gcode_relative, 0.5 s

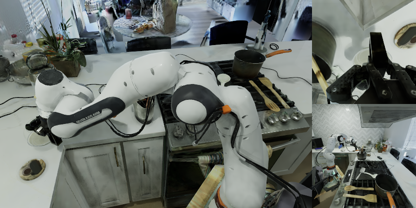R 707 303 132, 41 10 -91, -24 97 0, 28. Camera 0 452 769, 49 -58 -65, -77 -64 0

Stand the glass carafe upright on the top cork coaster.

G91 G1 X-28.4 Y53.6 Z-2.1 A0.0 B0.0 C0.0 S0.0
